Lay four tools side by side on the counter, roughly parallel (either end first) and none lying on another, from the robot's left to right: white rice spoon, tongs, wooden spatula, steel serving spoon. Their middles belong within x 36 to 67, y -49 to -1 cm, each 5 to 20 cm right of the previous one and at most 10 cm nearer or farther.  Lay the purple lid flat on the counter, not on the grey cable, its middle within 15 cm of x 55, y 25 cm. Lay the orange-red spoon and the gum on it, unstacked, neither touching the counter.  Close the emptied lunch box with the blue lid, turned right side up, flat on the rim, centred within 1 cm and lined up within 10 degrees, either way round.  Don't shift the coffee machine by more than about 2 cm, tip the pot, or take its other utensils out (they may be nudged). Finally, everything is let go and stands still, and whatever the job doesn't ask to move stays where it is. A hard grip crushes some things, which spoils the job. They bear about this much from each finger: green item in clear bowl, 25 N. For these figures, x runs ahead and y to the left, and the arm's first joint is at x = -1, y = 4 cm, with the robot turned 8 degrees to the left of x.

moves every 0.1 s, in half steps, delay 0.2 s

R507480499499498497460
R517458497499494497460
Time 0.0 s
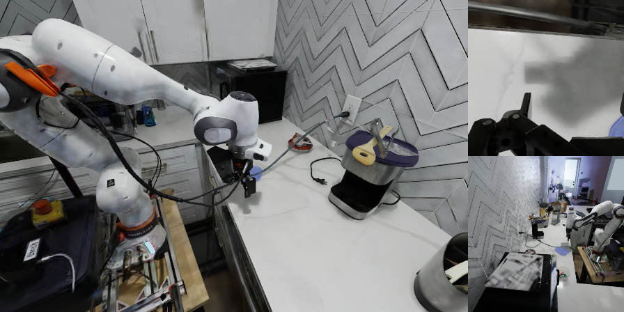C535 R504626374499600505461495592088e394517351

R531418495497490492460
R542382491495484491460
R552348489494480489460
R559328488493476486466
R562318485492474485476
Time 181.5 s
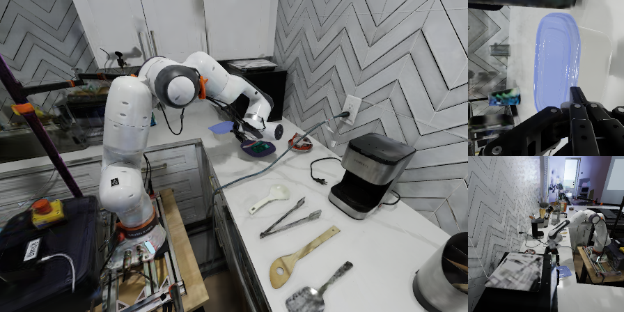C535 R494624491443535574527593476000e453531386

R497496497
hold
hold
hold
hold
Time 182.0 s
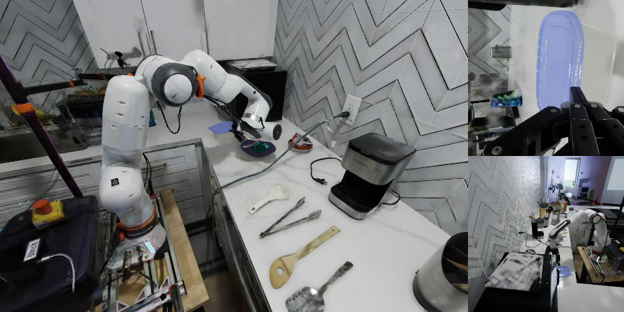C535 R493623491444535575526593476000e451530386

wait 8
R500502504
R499502506
R498502508
R498502510
R498502510
R500502509
R501502507
R504502506
R502502505
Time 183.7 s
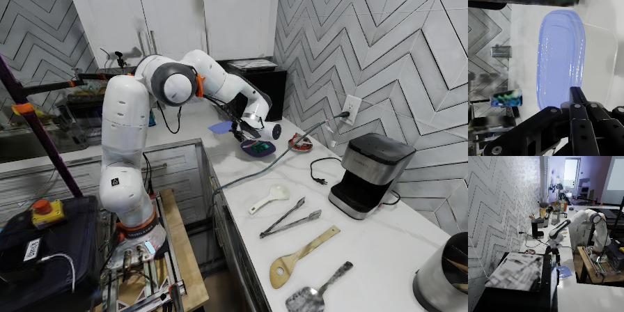C535 R493623492444535575526593476000e451530386

R502502505
R502502505
R503500503
R503500503
R503498503
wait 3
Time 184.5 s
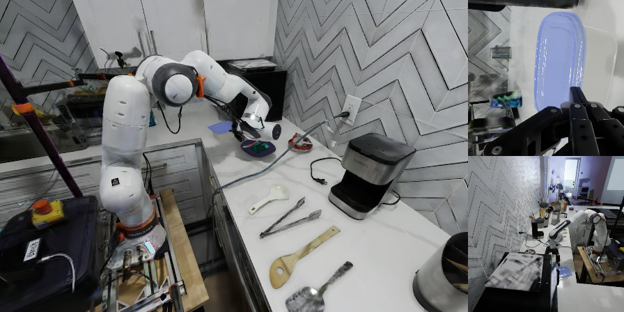C535 R493624492444535575526593476000e451530386

hold
hold
hold
hold
R496500498
R494500499
R494500499
R495500497
R496500498
R497500497
R497500497
R497500497
R497500497
R497500497
R497500497
R497500497
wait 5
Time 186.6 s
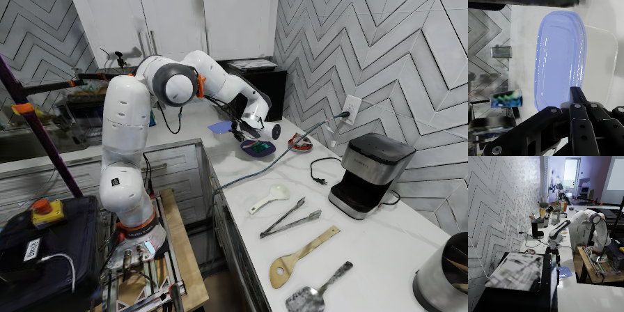C535 R492624492444535575526594476000e451530386

R507492490
R514486480
R526466463503498497540
R534448450505496494540
R536420442510490487537
R536400437515486483528
R530400445516484481519
R526412453514484480511
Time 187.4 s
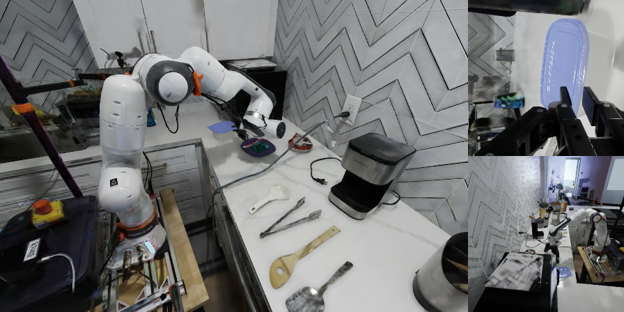C535 R499614486446534577530593480028e449527382

R517438464510484483500
R511458472508486488500
R505480480505486494500
R502494486503488495500
R501502487502490496500
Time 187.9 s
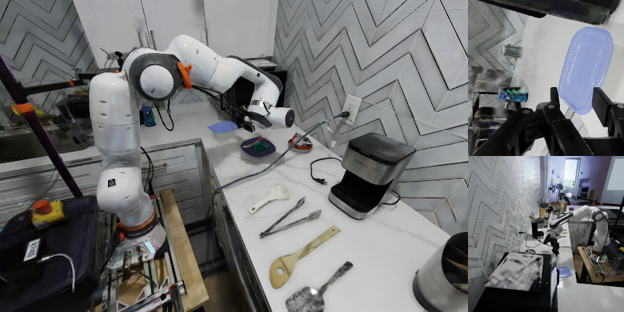C535 R503601481447534578538591487040e445524378

R501502489501490498500
R501502489501490498500
R501502489501490498500
R503502493501492498500
R506504496
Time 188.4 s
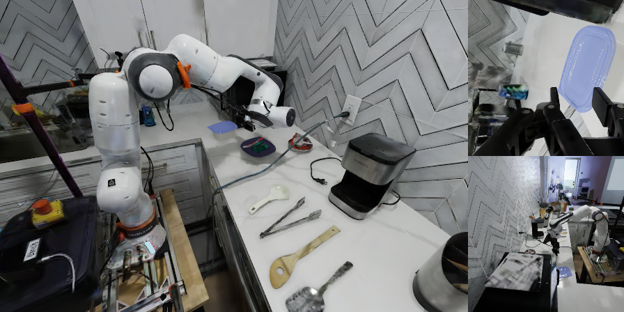C535 R502601480445534576540591488040e445524378

R504506500
R503506503
R501504503
hold
hold
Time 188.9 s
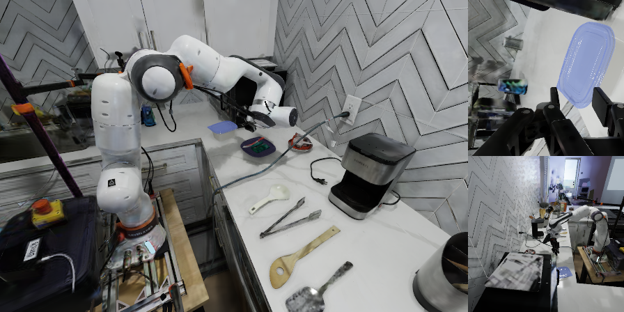C535 R503601479443534575540591489040e447525379

hold
hold
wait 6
R488504512497498492461
R477510525496494485461
R457522550493490472464
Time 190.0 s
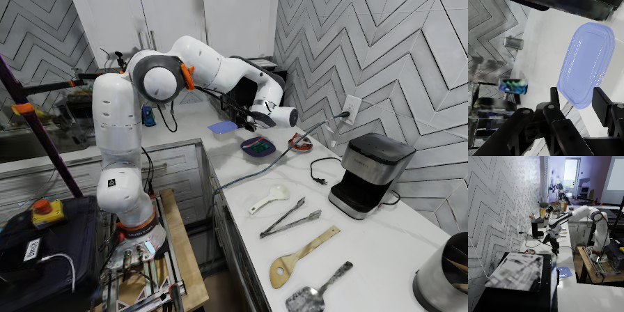C535 R503601479443534575540591490037e446525379

R443532571490486460473
R427540590488484450482
R417544598487480443491
R413546596486480440500
R413548592487480439500
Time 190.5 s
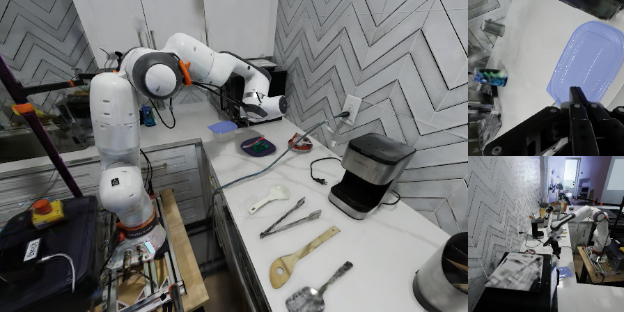C535 R493606493445551566561579490000e442524383

R429550573490484449500
R444552554493488459500
R472552527495494473500
R493550506499498484500
R506546496500502491500
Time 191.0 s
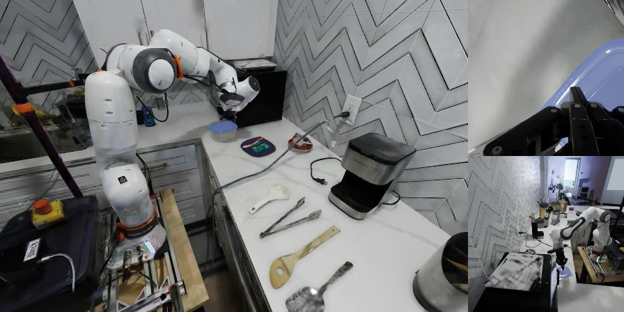C535 R478614508455570555582556495000e436523387

R509546495
R508542497
R506536501
R505526503
R505518504
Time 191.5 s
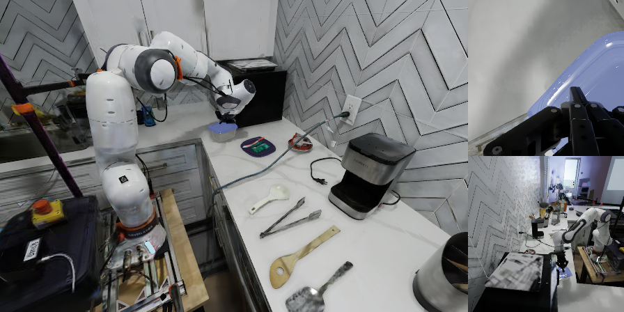C535 R478620507457572555584554495000e435523388

R503514503
R503512503
R500510504
R500506504
R500502504
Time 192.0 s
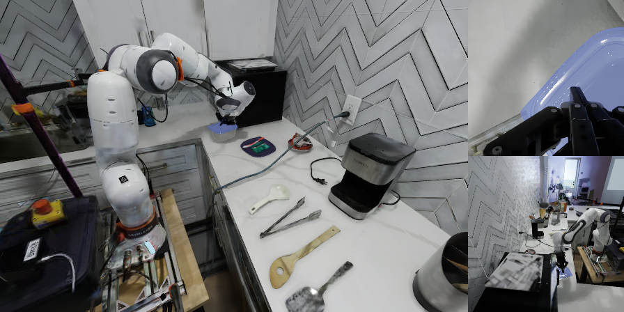C535 R479622507459573555585553494000e436524389

hold
hold
hold
hold
hold
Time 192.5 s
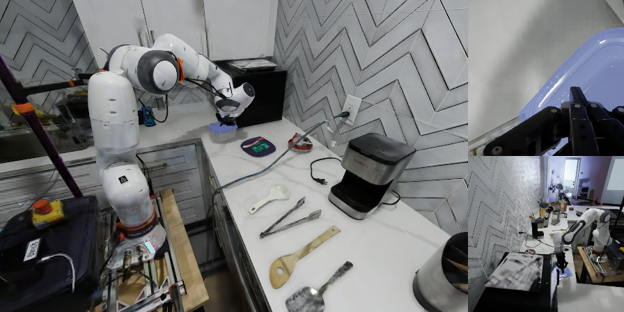C535 R479622508459572556585553494000e436524389

hold
hold
R498502499
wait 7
R500522500
R502524501
R502526501
R500526500
R501528498
R501528498
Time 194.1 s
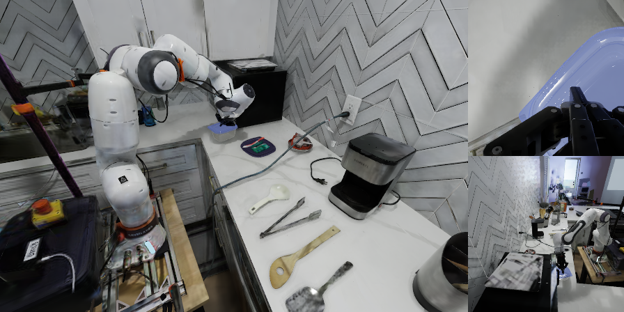C535 R478623508459571556584553494000e436524389

R501528498
R501528498
R501530498
R501530498
R501530498
R501530498
R501532498
R501532498
R500500500500500500500
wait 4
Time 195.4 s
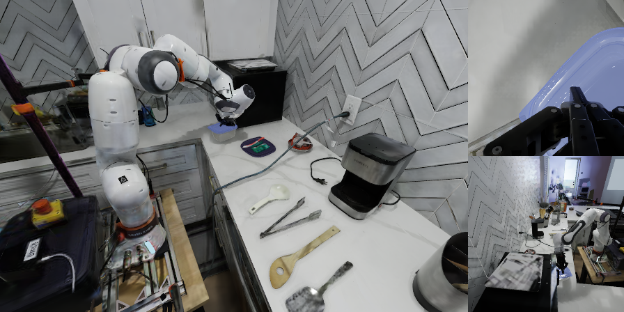C535 R478623508459571557584554495000e436524389

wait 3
R500488500
R500474500
R503446495499500502540
R507420490500502504540
R523414469503506517536
R538420447504510529528
R542440442504512530519
R549452437506514536511
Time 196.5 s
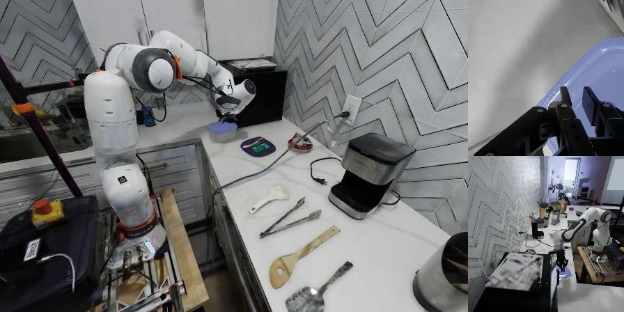C535 R480616507458569559583555495024e435522387

R549458437507514541500
R540462448507512536500
R541464449507512536500
R540468452506510536500
R537470458506510536500
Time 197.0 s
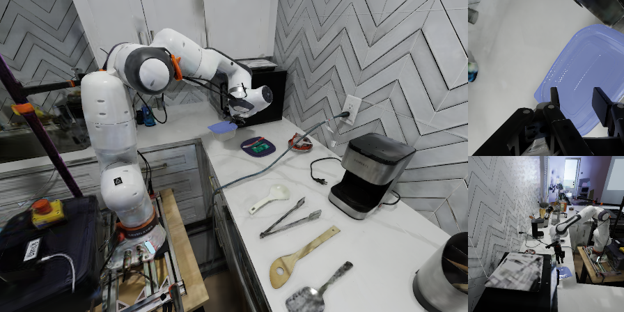C535 R491609494451556566569572490040e438522382

R530474470504508529500
R526474477504506524500
R523474484502504523500
R520474485503504521500
R520476485502504519500
